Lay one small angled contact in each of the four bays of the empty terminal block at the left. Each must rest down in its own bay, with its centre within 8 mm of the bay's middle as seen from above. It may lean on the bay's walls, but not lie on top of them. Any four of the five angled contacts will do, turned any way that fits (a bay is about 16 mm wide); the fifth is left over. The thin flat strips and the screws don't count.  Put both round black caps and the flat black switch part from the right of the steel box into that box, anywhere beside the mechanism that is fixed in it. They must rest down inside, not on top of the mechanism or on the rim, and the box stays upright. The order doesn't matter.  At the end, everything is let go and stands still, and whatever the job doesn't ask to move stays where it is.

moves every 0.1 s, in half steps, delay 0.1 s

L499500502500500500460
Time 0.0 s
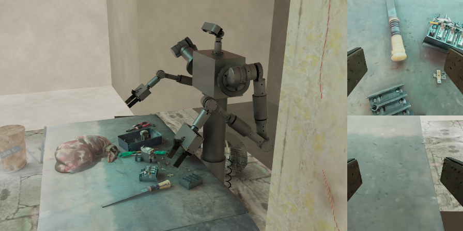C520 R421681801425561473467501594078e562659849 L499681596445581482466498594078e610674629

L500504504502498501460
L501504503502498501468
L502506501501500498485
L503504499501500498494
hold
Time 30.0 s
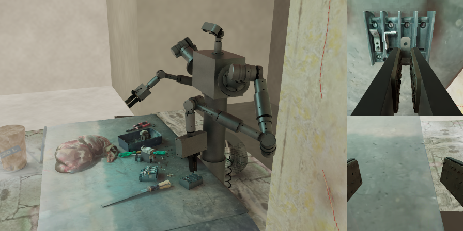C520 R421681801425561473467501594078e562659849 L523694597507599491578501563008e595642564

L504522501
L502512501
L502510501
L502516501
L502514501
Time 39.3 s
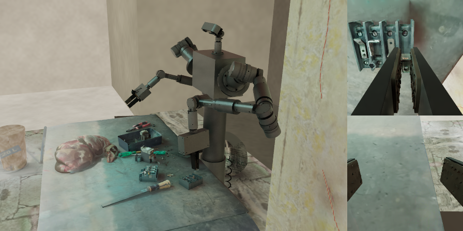C520 R421681801425561473467501594078e562659849 L526694603506599491579501562008e584607547

L500522500
L500520500
L500518500
L500516500
L500510500
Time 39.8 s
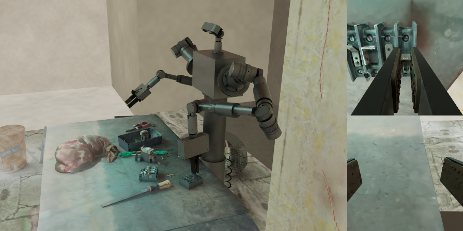C520 R421681801425561473467501594078e562659849 L525699603506599491578501562008e584609548

L502506501
L500502500500500500514
L500500500500500500506
hold
hold
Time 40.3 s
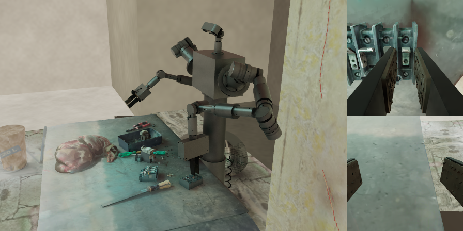C520 R421681801425561473467501594078e562659849 L525700603506599491578501562016e584609548

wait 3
L500496500
L500492500
L500488500
L500484500
L500480500500500500540
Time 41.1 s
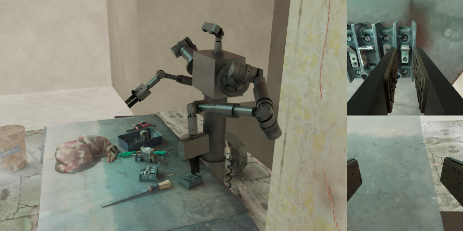C520 R421681801425561473467501594078e562659849 L526699603507599491578500562015e584609548

L500478500500500500540
L500478500500500500540
L498478499500500500524
L498480499500500500510
L500480500
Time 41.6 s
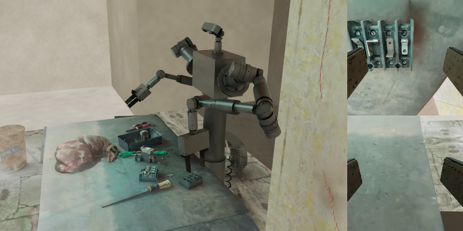C520 R421681801425561473467501594078e562659849 L526694603507599491578500562077e584606547

L500480500
L500478500
L500478500
L498480499
L498488499
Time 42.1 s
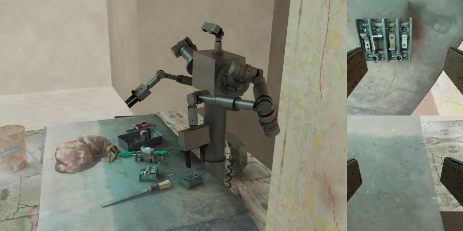C520 R421681801425561473467501594078e562659849 L526688603507599491578500562078e584604547

L500496500
hold
hold
hold
R503500499500500500463
R503500499500500500463
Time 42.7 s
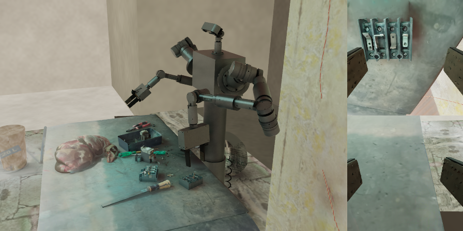C520 R421681801425561473467501594069e562659849 L526687603507599491578500562078e584604547

R502500501500500500481
R501500498500500500495
hold
hold
hold
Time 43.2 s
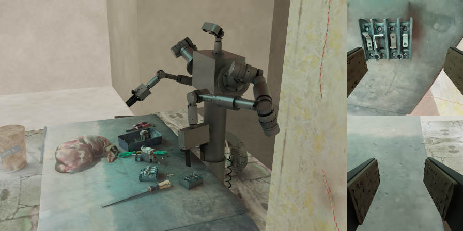C520 R421681801425561474467501594043e561659849 L526687603507599491578500562078e584604547

R503504497e498500499
R505512491498500493500e493506495
R511522483497502486500e483516487
R519530473496502482500e478520483
R525538467496504477500e473524479
R531542462497506473500e467528473
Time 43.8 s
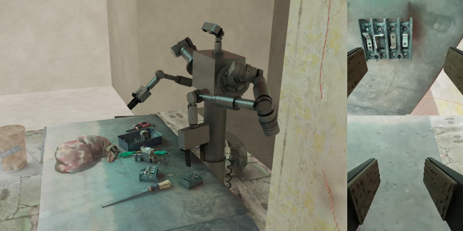C520 R425687797432569473469507595043e558662846 L526687603507599491578500562078e584604547

R536542460499506470500e461532468
R543542458497508467500e456532464
R550538459500510466500e455532460
R553530460502510465500e450530456
R558524464503512463500e449528453
